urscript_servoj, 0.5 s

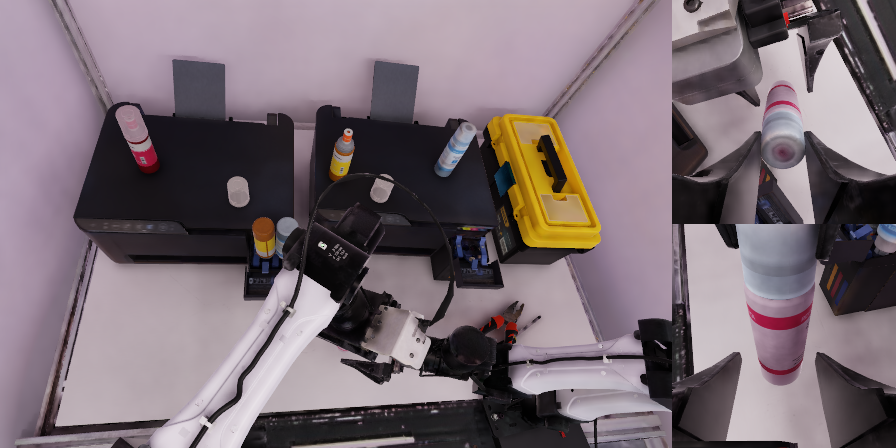R joints 65 86 21 55 -1 -3, 169 48 124, 41 90 -18, 91 -41 6, 64. L joints -43 88 88 -82 30 85, 170 69 220, -26 -46 -85, -77 63 -10, 33. Camera 36 211 821, 46 -22 -86, -20 -97 15
servoj([1.1285, 1.4950, 0.3619, 0.9563, -0.0150, -0.0604]) # right
rq_move(71) # right
servoj([-0.7579, 1.5417, 1.5330, -1.4302, 0.5279, 1.4829]) # left
rq_move(160) # left

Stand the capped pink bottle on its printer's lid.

servoj([1.1260, 1.5640, 0.4314, 0.9716, -0.0177, -0.0586]) # right
rq_move(128) # right
rq_move(255) # left
